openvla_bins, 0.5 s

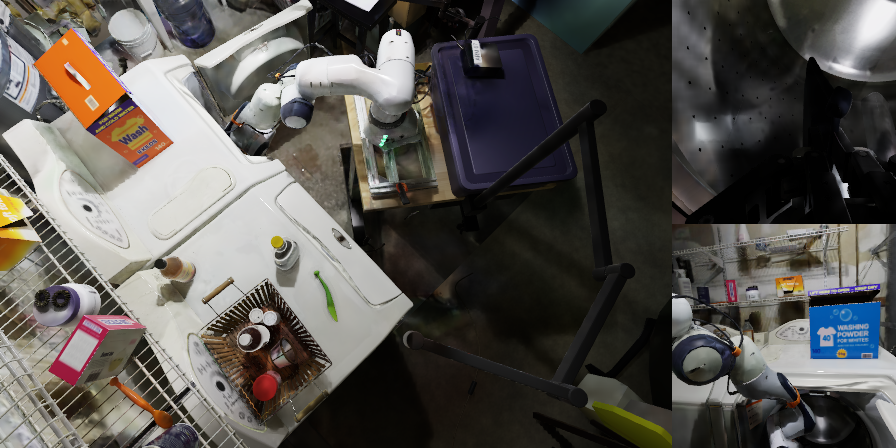R -483 -198 1695, -57 66 48, -77 -63 -6, 8. Camera 1192, 0 -25 -97

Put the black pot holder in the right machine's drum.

128 129 129 128 129 129 1
